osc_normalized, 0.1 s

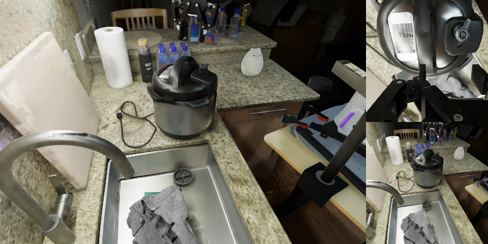R 553 -318 363, 10 2 -99, -61 79 -5, 60. Camera 852 241 555, -33 -69 -64, -90 43 -1

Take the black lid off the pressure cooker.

[-0.017, -0.037, 0.005, 0.001, 0.011, -0.024, -0.42]
